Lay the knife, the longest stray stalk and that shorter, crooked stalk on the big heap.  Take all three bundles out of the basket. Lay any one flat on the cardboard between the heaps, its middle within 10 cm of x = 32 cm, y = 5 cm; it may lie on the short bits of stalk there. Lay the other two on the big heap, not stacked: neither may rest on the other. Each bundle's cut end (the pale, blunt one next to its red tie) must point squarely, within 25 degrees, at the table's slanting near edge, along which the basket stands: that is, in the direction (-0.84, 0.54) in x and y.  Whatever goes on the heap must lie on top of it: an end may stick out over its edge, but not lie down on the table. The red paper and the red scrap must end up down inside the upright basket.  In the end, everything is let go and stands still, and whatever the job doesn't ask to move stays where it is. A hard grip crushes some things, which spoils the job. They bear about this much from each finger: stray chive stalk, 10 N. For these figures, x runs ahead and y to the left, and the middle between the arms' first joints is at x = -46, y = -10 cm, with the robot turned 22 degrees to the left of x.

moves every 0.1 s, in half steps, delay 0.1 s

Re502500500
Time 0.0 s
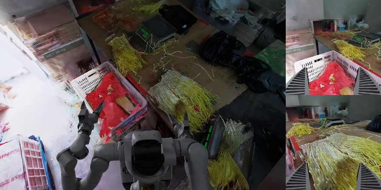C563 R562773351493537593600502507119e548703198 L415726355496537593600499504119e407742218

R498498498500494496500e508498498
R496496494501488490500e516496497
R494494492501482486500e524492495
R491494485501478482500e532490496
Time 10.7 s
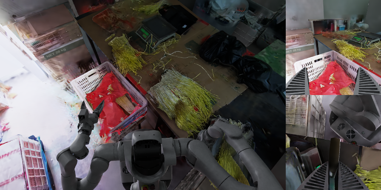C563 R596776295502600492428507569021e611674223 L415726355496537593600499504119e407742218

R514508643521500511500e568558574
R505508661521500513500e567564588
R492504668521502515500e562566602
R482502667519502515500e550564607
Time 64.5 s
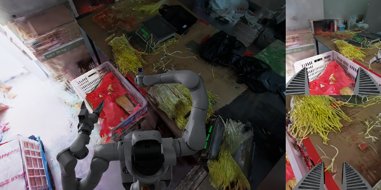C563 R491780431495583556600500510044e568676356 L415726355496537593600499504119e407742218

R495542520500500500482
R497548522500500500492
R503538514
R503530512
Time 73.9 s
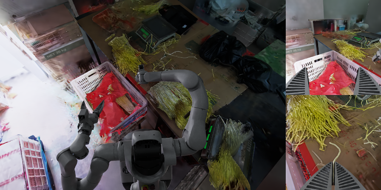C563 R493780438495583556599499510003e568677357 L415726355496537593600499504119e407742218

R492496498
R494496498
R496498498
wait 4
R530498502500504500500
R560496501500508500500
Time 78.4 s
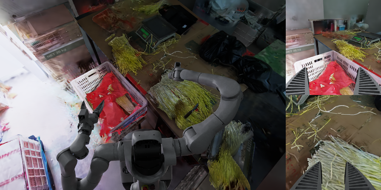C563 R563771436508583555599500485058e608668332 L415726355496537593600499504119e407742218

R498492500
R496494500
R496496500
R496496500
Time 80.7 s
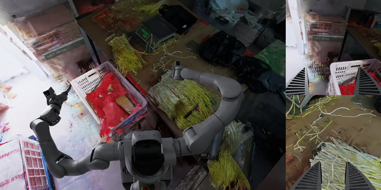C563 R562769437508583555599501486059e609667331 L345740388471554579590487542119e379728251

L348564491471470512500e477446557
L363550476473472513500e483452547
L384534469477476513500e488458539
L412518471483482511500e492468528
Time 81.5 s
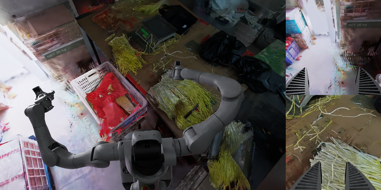C563 R562769437508583555599501486059e609667331 L307756383446567551575511565119e373715265

hold
hold
R490498505502498498500e494498508
R453490523504488494500e472496526
R394482540507478490500e441496555
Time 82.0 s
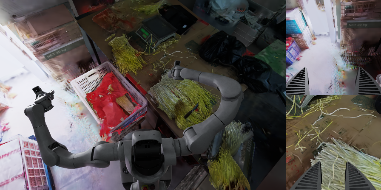C563 R560768438507582556599500487059e606667333 L307756383446567551575511565119e373715265

R327488542507466486500e407502577
R260506520505456488500e379514591
R198526483502448494500e355534590
R153542432498444500500e337554581
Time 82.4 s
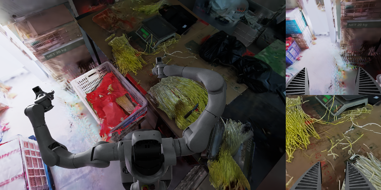C563 R520763445497579562599495512059e589668347 L307756383446567551575511565119e373715265

R287542438496466500500e397542546
R283546404494466506500e396550532
R214530354491458516500e366568526
R291528378491468512500e401552516
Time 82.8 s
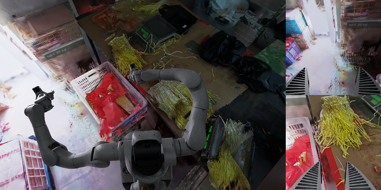C563 R465767429476579557592500540059e564676356 L307756383446567551575511565119e373715265

R325532368487474509500e410554503
R299508340485472515500e398558496
R306506323483470517500e402558488
R390510386489482509500e440540491
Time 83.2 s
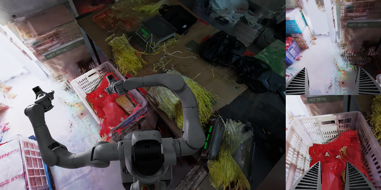C563 R424768400457579543581513558059e544686358 L307756383446567551575511565119e373715265

R457510453496492504500e474518495
R491506489
hold
R502504502
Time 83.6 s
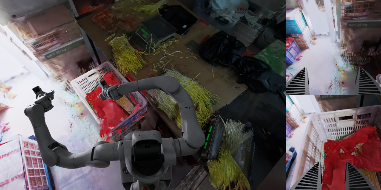C563 R414769389452579537577518562059e538690357 L307756383446567551575511565119e373715265

R502504502
R500504502
R500504502
R502504502
R502504502
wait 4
R500524504498502500500e494512500
R499590510494508500500e482544497
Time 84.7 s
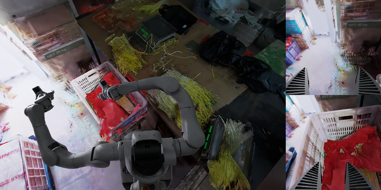C563 R414770390452579537577517562059e538692356 L307756383446567551575511565119e373715265

R499668514492514500500e469584488
R498724508492516500500e457616478
R494738492496514500500e452630463
R487720473502508504500e453628451
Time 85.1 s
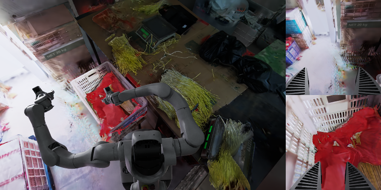C563 R416805394457581539582518554059e533707354 L307756383446567551575511565119e373715265

R476680459506500506500e459614446
R470624456508496508500e469588448
R474568464506496506500e480554465
R485526481e491524483
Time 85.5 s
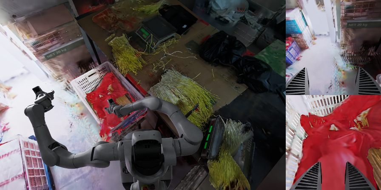C563 R413837389454578542582518555059e526727345 L307756383446567551575511565119e373715265

R492504496
hold
hold
hold
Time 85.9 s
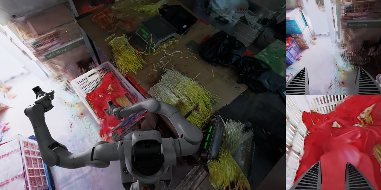C563 R412839387454578543581519555059e525729343 L307756383446567551575511565119e373715265

R498498502500502502495
R500498500500500502495
R500498500500500500494
R500498502500500500494
R500498502500500500494
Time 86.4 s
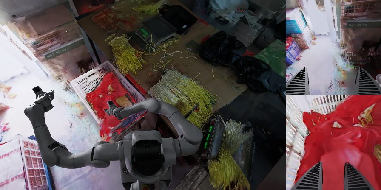C563 R411839387453577543581519555052e525729343 L307756383446567551575511565119e373715265

R500500500500500500494
R500500498500500500494
R500500498500500500494
R500500500500500500494
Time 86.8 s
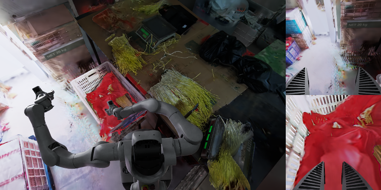C563 R411839387453577543581519555041e525729343 L307756383446567551575511565119e373715265

R500500502500500500494
R500500500500500500494
R500500500500500500494
R500500500500500500494
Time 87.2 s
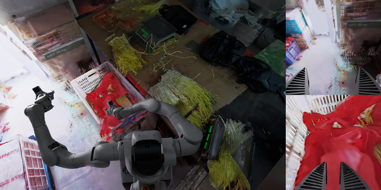C563 R411839387453577543581519555031e525729343 L307756383446567551575511565119e373715265

R500500500500500500494
R500500500500500500494
R500500500500500500494
R500500500500500500494
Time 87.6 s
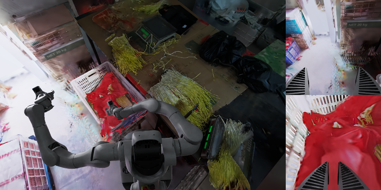C563 R411839387453577543581519555022e525729343 L307756383446567551575511565119e373715265

R500500500500500500494
R500500500500500500494
R500500500500500500494
R500500500500500500495
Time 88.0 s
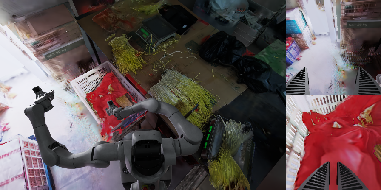C563 R411839387453577543581519555017e525729343 L307756383446567551575511565119e373715265

R500500500500500500495
R500500500500500500507
hold
hold
